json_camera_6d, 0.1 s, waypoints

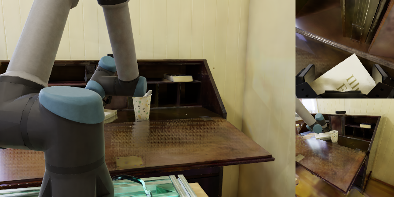R -261 51 1154, -37 66 65, 82 -9 56, 85. Camera 280, 0 -98 -18
{"arm": {"position": [-0.261, 0.051, 1.154], "rotation": [-0.433, -0.744, 0.509, 0.822, -0.094, 0.561], "gripper": 0.085}}

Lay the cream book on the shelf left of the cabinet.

{"arm": {"position": [-0.251, 0.055, 1.135], "rotation": [-0.434, -0.743, 0.509, 0.823, -0.099, 0.559], "gripper": 0.085}}
